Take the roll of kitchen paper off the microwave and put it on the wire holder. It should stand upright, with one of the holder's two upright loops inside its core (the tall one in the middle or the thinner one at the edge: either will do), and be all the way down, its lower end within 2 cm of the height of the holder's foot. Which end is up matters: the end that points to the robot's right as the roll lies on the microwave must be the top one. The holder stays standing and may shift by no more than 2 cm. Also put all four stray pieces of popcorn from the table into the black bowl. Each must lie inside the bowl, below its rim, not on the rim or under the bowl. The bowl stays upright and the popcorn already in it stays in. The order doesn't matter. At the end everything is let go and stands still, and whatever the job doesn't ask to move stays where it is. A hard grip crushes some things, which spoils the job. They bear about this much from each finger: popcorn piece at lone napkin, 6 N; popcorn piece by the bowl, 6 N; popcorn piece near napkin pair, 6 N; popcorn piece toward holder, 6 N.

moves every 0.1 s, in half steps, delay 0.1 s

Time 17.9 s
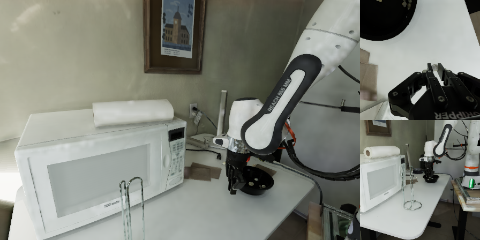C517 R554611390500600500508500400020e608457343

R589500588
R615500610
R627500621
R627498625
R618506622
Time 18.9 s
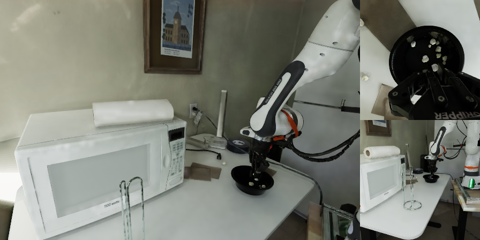C517 R590615422499600499507499400020e613459354

R511556533
R503536527
R499518524
R498508523
R500504522
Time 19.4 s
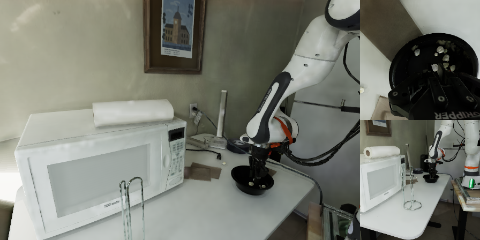C517 R592623424500600498507498400020e609463363

R500504519
R502506515
R501506509
R500504504
hold
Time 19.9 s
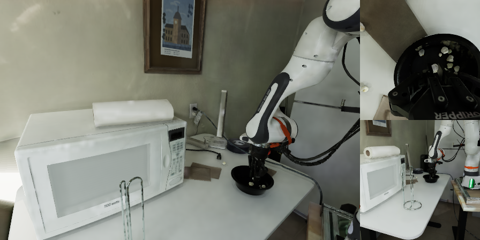C517 R592623427500600500508500400020e608464364

hold
hold
hold
hold
R500498500500500500523
R502498499500500500523
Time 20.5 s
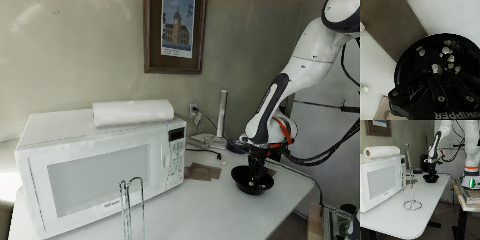C517 R592623427500600500508500400021e608464365

R499468503500500500520
R497436507500500500511
R474414545
R454400577
R433420614
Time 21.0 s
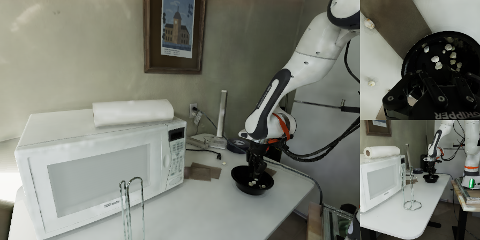C517 R590617431499600501509501400043e609463363

R419450637
R415484646497502495500
R416510651496502493500
R421532638493502493500
R428544626493504493500
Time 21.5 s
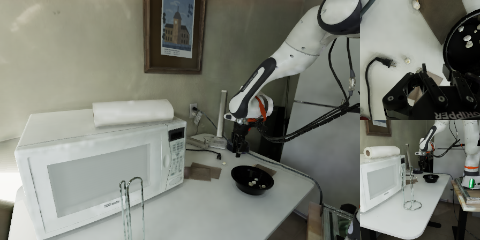C517 R575606456497600503509503400043e606466367

R445552596493504493500
R459554573494504494500
R476542541494504494500
R487526520494504494500
R494512506495504496500
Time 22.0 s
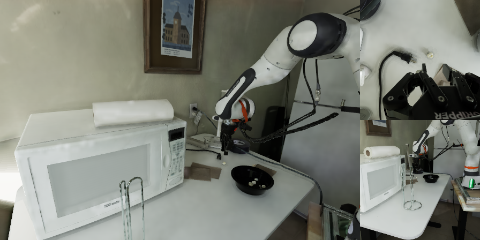C517 R567613472498600502509502400043e599477380

R497504499495504496500
R497500495495504496500
R498502494495504496500
R500502496
R501504497
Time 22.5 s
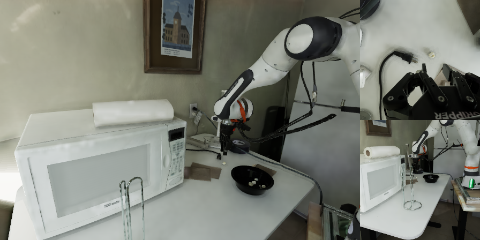C517 R566614472499600500508500400043e598479382

R502504499
R503504501
R504502502
R506500501
R506498501
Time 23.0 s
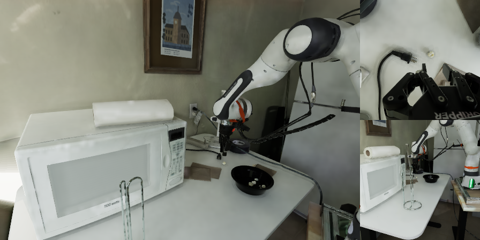C517 R565614472499600499507499400043e598479382

R504498500
hold
hold
hold
hold
R506522498500500500490
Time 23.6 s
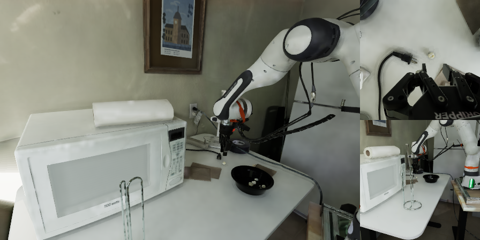C517 R566614472500600500508500400043e597480382

R512548497500500500490
R515572498500500500492
R514586500
R509580504
R504566507
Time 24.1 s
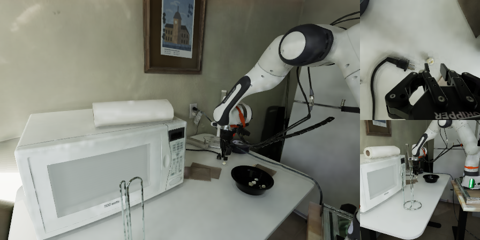C517 R568623471502600498507498400032e596483385

R499540510505498504500
R497520514503498505500
R495510510503498505500
R495506510503498505500
R495504510503500505500
